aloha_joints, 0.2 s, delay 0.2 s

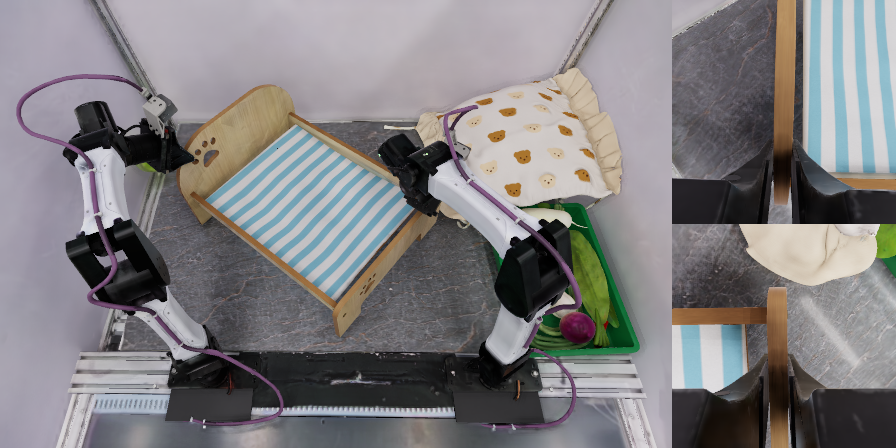R joints 32 102 92 -70 36 68, 340 -175 160, 43 -42 -80, -63 -77 6, 12. L joints 25 104 98 -51 52 46, 434 377 232, 65 -57 -51, -63 -77 5, 12. Camera -161 9 949, 50 3 -87, 1 -100 -3
[0.436, 1.807, 1.712, -0.885, 0.903, 0.802, 0.14, 0.559, 1.786, 1.610, -1.221, 0.628, 1.181, 0.15]

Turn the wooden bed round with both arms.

[0.472, 1.408, 1.348, -0.640, 0.786, 0.524, 0.00, 0.419, 1.882, 1.758, -0.974, 0.514, 0.728, 0.00]
